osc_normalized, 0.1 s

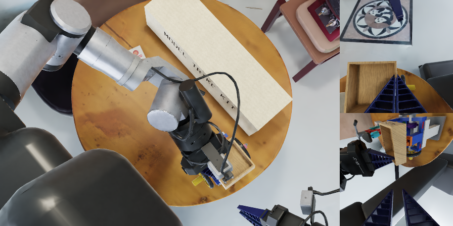R 250 -192 276, -23 78 -58, -14 -61 -78, 21. L 266 -101 218, -8 -73 -68, -99 11 0, 4. Camera 166 -33 1312, 11 12 -99, 74 -67 0

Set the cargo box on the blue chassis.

[0.000, 0.000, 0.000, 0.000, 0.000, 0.000, 0.59, 0.000, 0.012, -0.003, 0.000, 0.000, 0.000, 1.00]
